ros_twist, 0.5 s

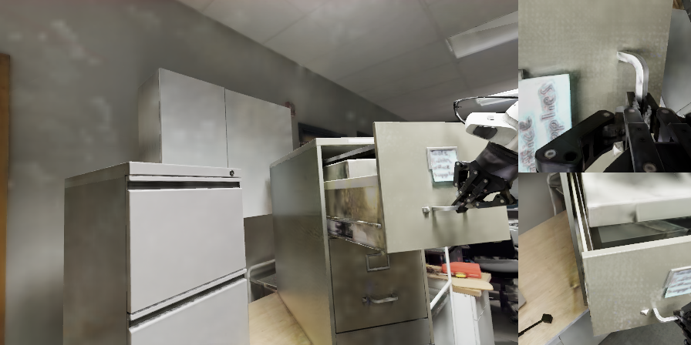R 169 -206 539, 61 -39 -69, -58 37 -72, 12. Camera 56 522 591, 73 -68 8, -68 -73 -5

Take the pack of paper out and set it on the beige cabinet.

twist: {linear: {x: 0.000, y: 0.001, z: -0.002}, angular: {x: 0.01, y: 0.00, z: 0.01}}
gripper: {position: 0.044}
